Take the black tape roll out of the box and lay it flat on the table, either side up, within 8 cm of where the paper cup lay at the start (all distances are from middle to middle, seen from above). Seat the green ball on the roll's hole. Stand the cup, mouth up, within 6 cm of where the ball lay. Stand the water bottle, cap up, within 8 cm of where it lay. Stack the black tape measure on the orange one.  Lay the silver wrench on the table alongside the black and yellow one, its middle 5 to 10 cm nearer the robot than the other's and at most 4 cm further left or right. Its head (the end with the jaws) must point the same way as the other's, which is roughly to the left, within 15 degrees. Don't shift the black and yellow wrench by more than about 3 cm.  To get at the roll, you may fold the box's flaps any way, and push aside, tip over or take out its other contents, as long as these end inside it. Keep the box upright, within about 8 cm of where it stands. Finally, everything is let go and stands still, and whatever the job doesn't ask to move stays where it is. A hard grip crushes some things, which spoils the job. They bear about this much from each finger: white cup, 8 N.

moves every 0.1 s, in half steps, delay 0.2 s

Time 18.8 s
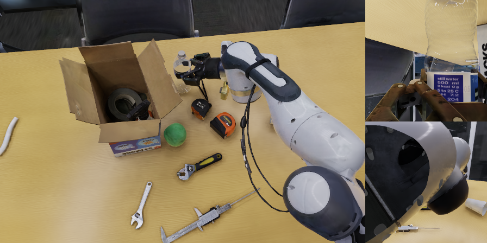C563 R493691403415543531465498406062e567626271

R490500510507500505490
R492500509507498505490
R492500509507498505490
R493500507506498502490
R491500506506500502490
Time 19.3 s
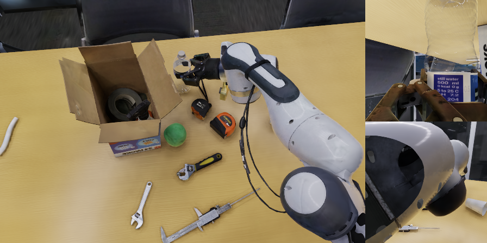C563 R493691403415542531465497406062e566627271

R491500506506500502490
R492500504506500502490
R494500505506500502490
R495500504
hold
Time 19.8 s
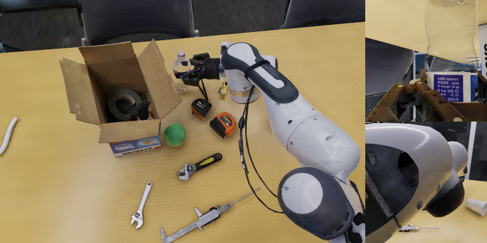C563 R492691403414541531465498406062e565628271

hold
hold
hold
hold
R503500502500500500526
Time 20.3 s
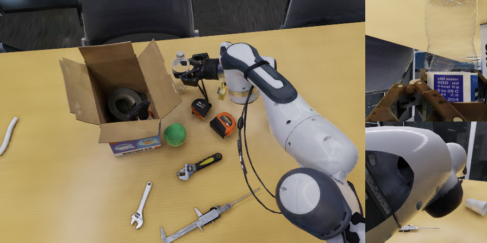C563 R491691404414540531466499406062e565629271

R503500502500500500526
R502500501500500500526
R502498501500500500519
R500496500501500498509
R500494500
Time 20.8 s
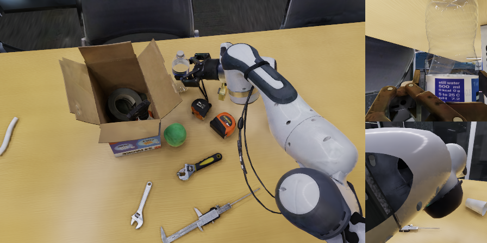C563 R492692404414540532465499406088e565629271

R500494500
R500494500
R500494500
R498494499
R498496499
hold
R525488488
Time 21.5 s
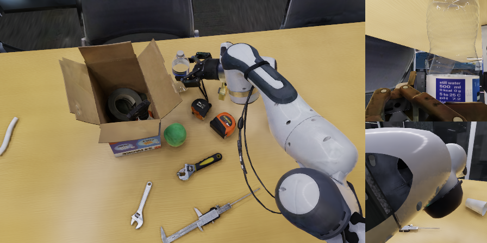C563 R492691404414540532465500406088e565629271

R552476477
R562472470
R576466460493498503500
R581464451491500503500
R572468447489500502500
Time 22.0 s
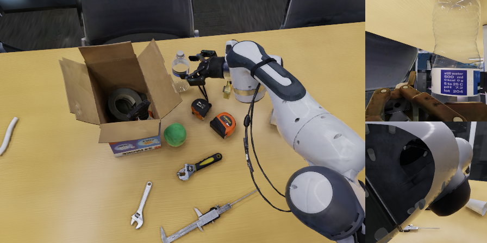C563 R498689404415541534464501407088e570625271

R572472440482504502500
R573476439476508503500
R571480439471512504500
R574482437464514502500
R577484436460516502500
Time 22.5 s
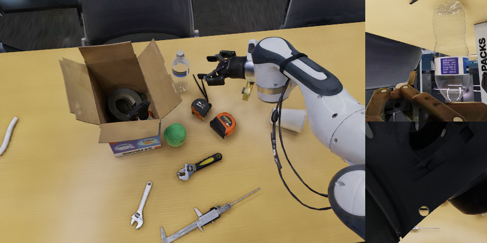C563 R515683399416542534459493409088e584613267

R572486440463516501500
R573484439461516500500
R576484438460516502500
R569484441462514503500
R570482436462514503500
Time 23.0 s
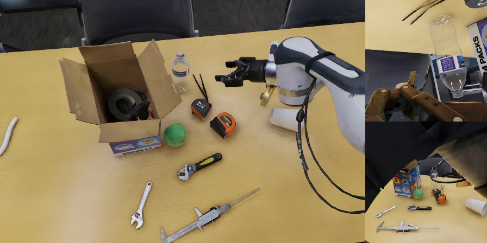C563 R531681393419548535449475418088e592603262

R571480435461514505500
R564480437461514505500
R566476436459514506500
R568476435459514506500
R562478438462512506500
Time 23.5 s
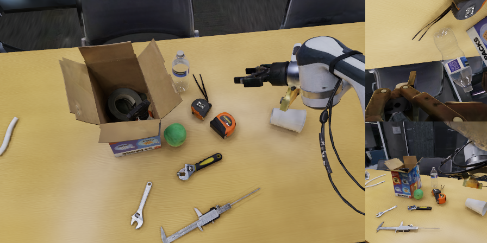C563 R547680387423554535440459431088e596594256

R563478439462514506500
R564480437459516506500
R558484440462514506500
R561486440462514506500
R564490437459516506500
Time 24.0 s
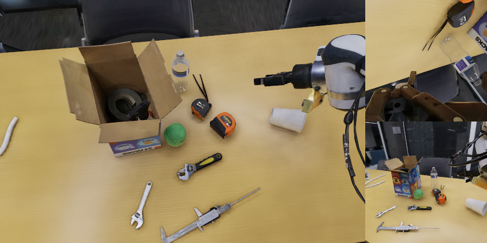C563 R561677381426559533435447446088e598588252

R558494440462514506500
R561498440462514506500
R563502439461514505500
R557504442463514504500
R561508442462514503500
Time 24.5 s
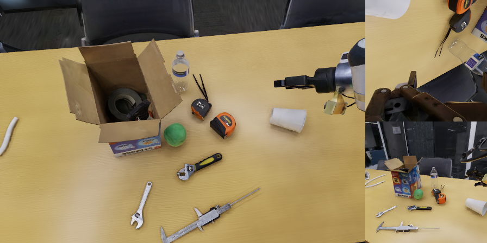C563 R577677374428563530431437466088e600584249

R563512443461516505500
R559514448463514504500
R561520452463516504500
R563524453463516504500
R558524457465516505500
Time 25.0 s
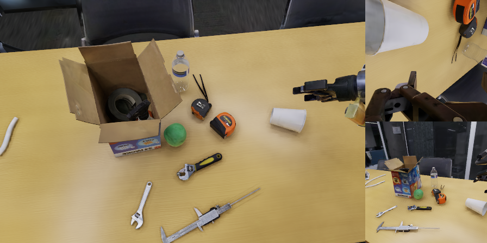C563 R592680367431567527428432487088e602583246

R537518467472510505500
R528518473477508506500
R522522479478506504500
R518524481479506505500
R517526482479506505500
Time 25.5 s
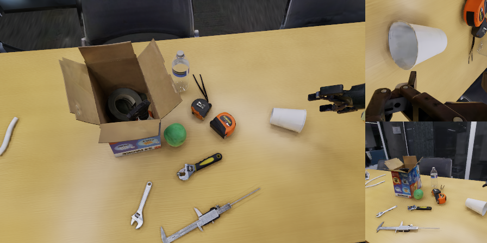C563 R604683361434571524428431505088e604584245

R513524485482504505500
R509522487484502506500
R505520489485502504500
R504518491487502505500
R502518489487502505500
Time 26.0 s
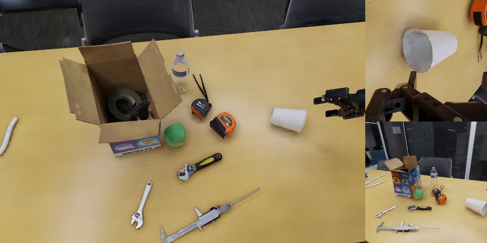C563 R609686358435573523428432514088e605585245

R502518489487500505500
R498516492487500505500
R495512494488498507500
R490510493489498505500
R489510495491496506500
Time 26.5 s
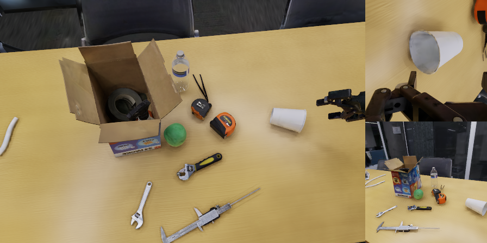C563 R611687357436573522429432517088e605586246

R489510495491496506500
R489510495491496506500
R489510498492498504500
R492506502
R493502503
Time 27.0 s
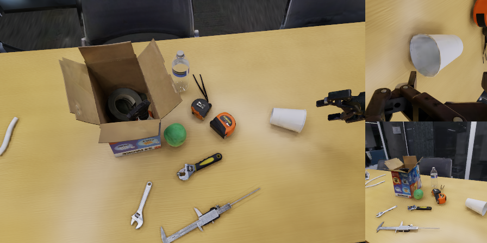C563 R611688356434573519430432519088e606587246

R496498502
hold
hold
hold
hold
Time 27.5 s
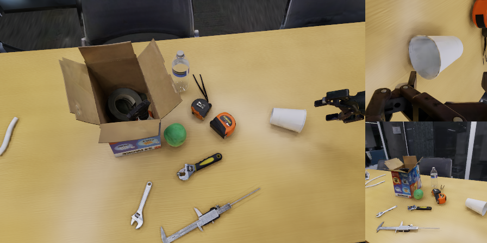C563 R610689357434573518430431520088e606589247

hold
R483512500502502504460
R464524502504504508460
R451536505505506511463
R446544509507508512474
R451544512506508509483
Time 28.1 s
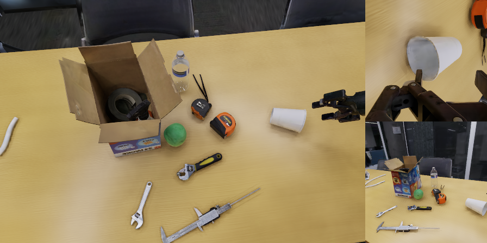C563 R607690357432571518432430520064e606590247

R458542512507506505493
R464538514508504503500
R467536514507504500500
R472528512508504498500
R479522510508504498500
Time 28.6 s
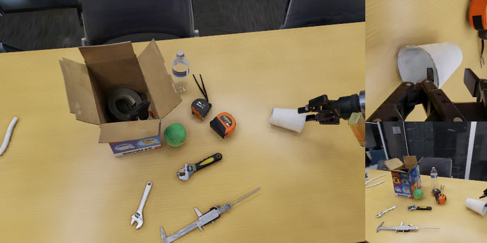C563 R599697359429568519436427522048e606592249

R486512507508502498500
R491504506507502497500
R486494507507502497500
R479486510506502495500
R468476512506504495500
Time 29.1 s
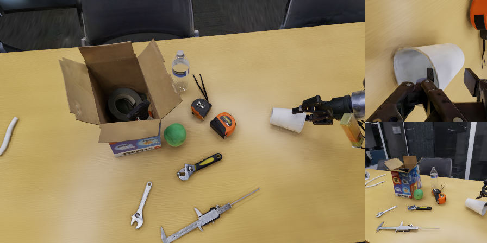C563 R596699360429568519436426522048e605593250

R459466513506504492500
R457462510501504491500
R458462505500504490500
R456466504497506483500
R454472503496506478500
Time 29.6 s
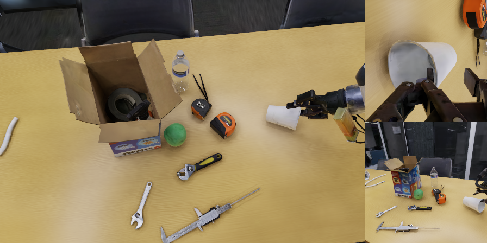C563 R590695363430568520434427519048e602591251

R451478501493506468500
R451482498490504462500
R452484496489504456500
R452486496489504456500
R453490497490504457500
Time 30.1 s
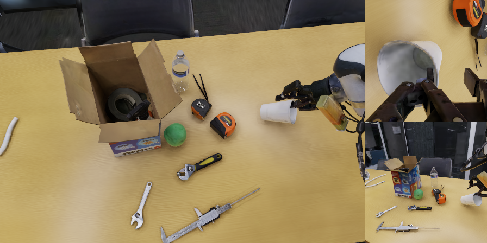C563 R578690368441579517425439523048e593584252

R455494498493504461500
R455504498494504469500
R456512501495504475500
R460520502497504479500
R466526504498504482500
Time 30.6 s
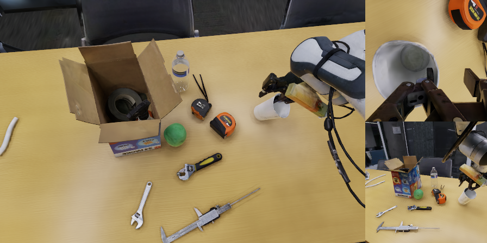C563 R566689370458590511414457526048e581580255

R468532507500502483500
R470538509500502486500
R491510506502502489500
R512476503503502492500
R534432499503504495500
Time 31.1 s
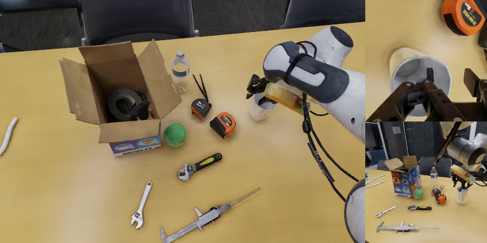C563 R557693371466594508411465527048e575580256

R549396492503504495500
R539410485
R525438481
R512472482
R505496482
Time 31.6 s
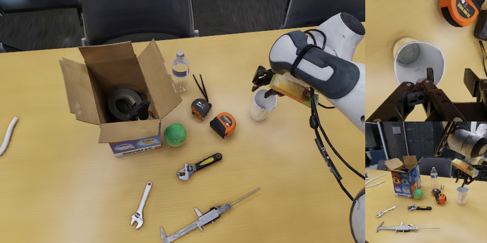C563 R563680372468594511410466528048e574576254

R504504481
R502504482
R503502485
R503498488
R503494492
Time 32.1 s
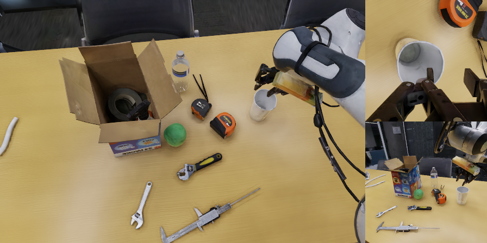C563 R563680371468594510410466529048e574575253

R501492496
R498494499
hold
hold
R498504503
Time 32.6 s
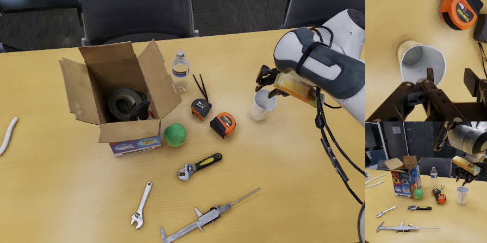C563 R563679370468594510410467529048e574574252

R499504504
R501502506
R500502507
R500502507
R499502504
R499502504
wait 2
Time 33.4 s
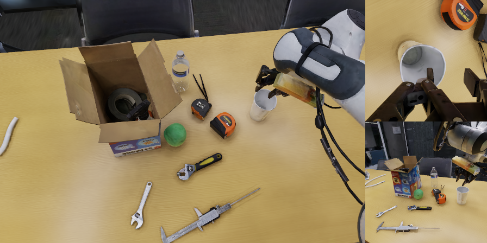C563 R563679370469594510410467529048e573573252

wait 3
R469500506495502497540
R440498510488508492540
R415496515482512488537
R431496513483508489528
R434500515482510488518
R439506514480512486509
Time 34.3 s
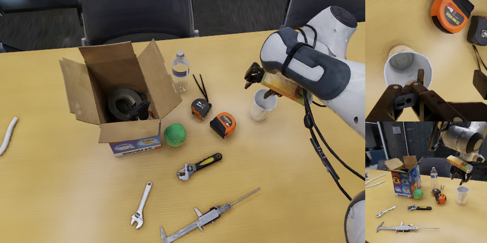C563 R552679371472596507410471533079e569575253

R435512517477514484500
R454510515480512486500
R447518517481512485500
R444522518481512485500
R442526518480514484500
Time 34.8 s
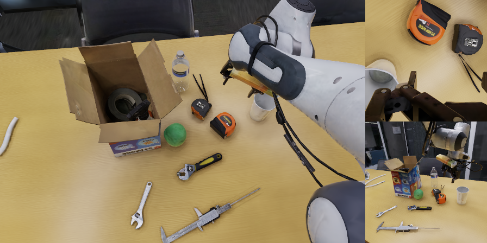C563 R539680372478598499411480541088e561580258

R453522519483512486500
R460524519486510485500
R473522518487510487500
R480520515487510487500
R484516513489508488500
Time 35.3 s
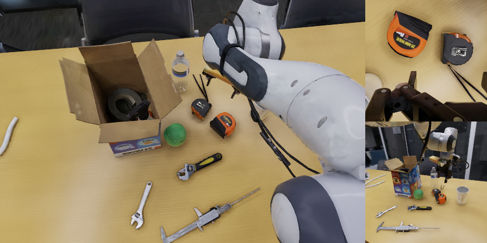C563 R526685373484598492412490547088e554589263

R488514514490508490500
R492512512491508492500
R498510511491508492500
R499508509492506490500
R500508507494506491500
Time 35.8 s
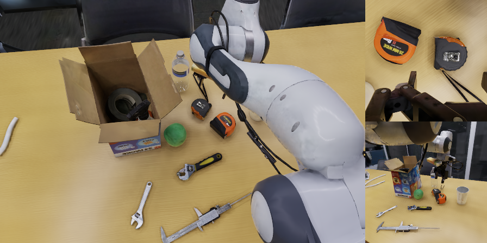C563 R521688374487598489413494549088e550597266

R498508506494506491500
R504504505494506491500
R511502502496504492500
R515500503495504494500
R517498500496504495500
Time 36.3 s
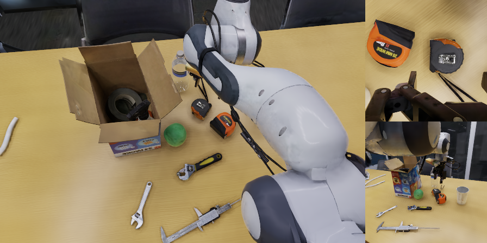C563 R518689375489598487414497550088e548603267

R519498501496504495500
R517498500496504495500
R514498500496504495500
R509498501
R506500502
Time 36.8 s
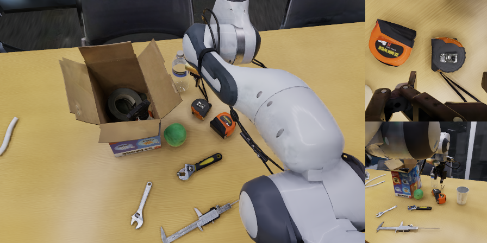C563 R519689375490599486414499551088e548605268

hold
hold
hold
hold
R497498498
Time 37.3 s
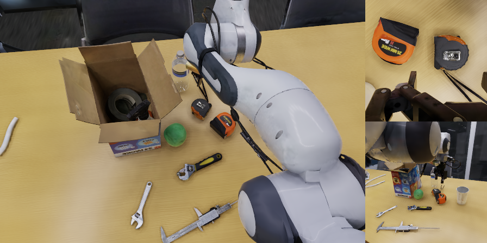C563 R521689376491599485415500552088e548607268

R497498498
R497498498
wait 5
R491526499
R478554500500498500500
R478556500
R472574505
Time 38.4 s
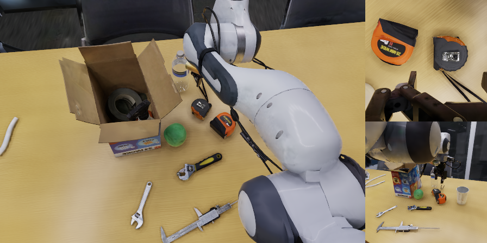C563 R520691375491598484415500552088e547608268

R467580514504496501500
R470566519507496500500
R473564518507498500500
R479560517508498498500
R485544519508498498500
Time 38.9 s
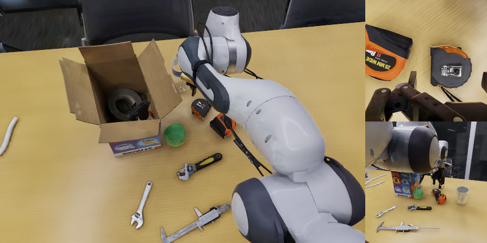C563 R516702373491598482414501551088e546614269

R487542515507500500500
R490538515507500500500
R490536515507500500500
R491528513507500500500
R489526512507500500500
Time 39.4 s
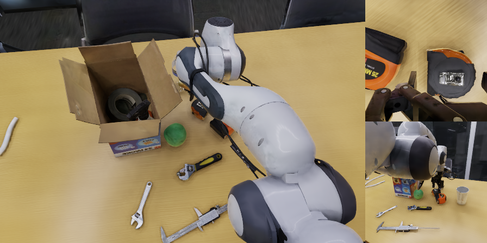C563 R515709373491598482414501550088e545619270

R489526512507500500500
R489528509
R490530508
R489530505
R491526506
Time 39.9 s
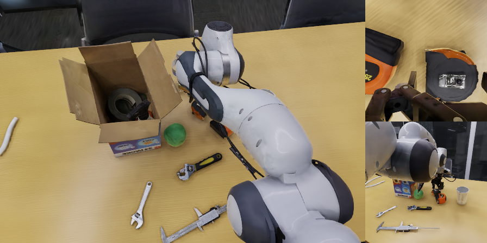C563 R514713373491598483414500550088e545620270

R491520506
R493514507
R493512507
R493510507
R495510504
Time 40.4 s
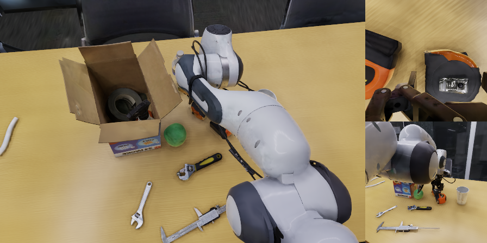C563 R514715373490598483414500550088e545621270

R497508501
R501504498
R504500501
R506498499e498502499
R503496499
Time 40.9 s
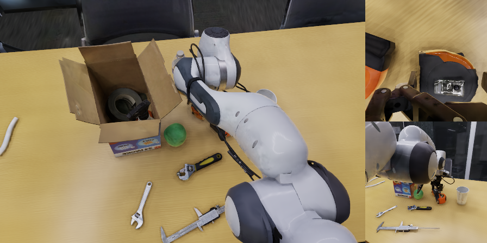C563 R512717374490598485413499550088e544621270

R498494499
R495494497
R495494497
R497494498e500502500
R499496497e502504501
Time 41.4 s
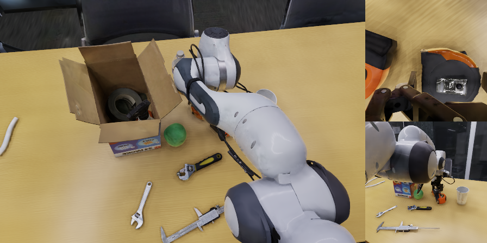C563 R513717374491599486413500550088e544621270

hold
hold
hold
hold
hold
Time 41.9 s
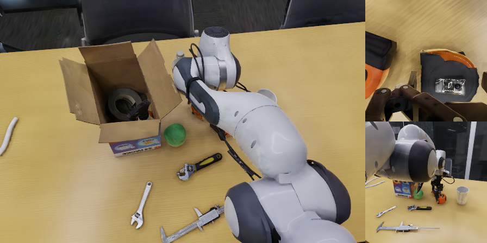C563 R513716374491599486414500550088e544621269

hold
hold
R502500501500500500460
R502500501500500500460
R502500501500498500460
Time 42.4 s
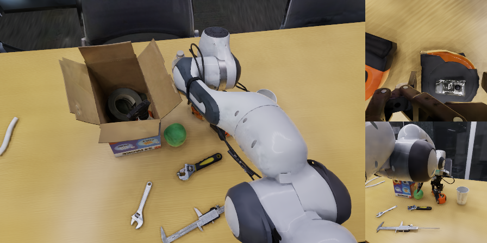C563 R513716374491598485414499550085e544620269

R502500501500498500460
R502502501499498497460
R502500501499498497460
R502500501500498500460
hold
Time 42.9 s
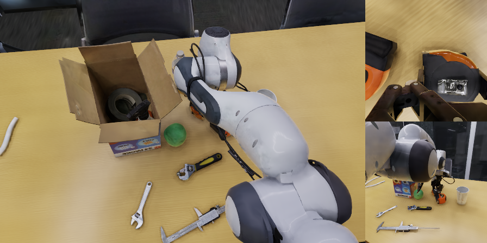C563 R513716374491598485414499550070e544620270

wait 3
R502466501
R502430501
R503394499
R506370495
R532388481
R558418465
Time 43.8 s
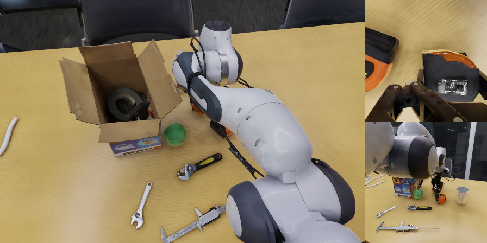C563 R513706376491599486413499550070e545615269

R577450451
R590474443
R591486441
R590492438
R566492446
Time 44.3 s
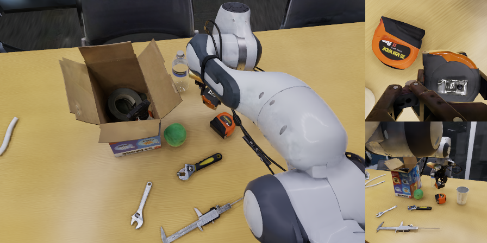C563 R526696372491598485413500550070e550601267

R539492432
R517494425
R504494420
R502492433
R499500451
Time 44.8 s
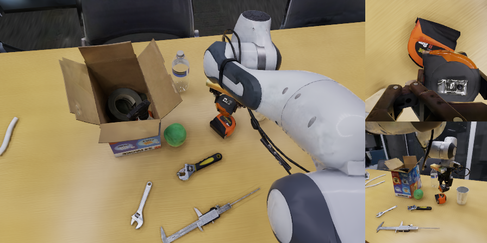C563 R535697364491598484413500550070e555590263

R498510467
R496516478
R494520484
R495516487
R496508492
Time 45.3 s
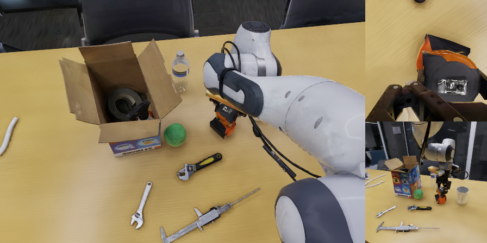C563 R534700358491598483413501549070e555584260

R496508495
R497510498
R496512499
R497512501
R496510502
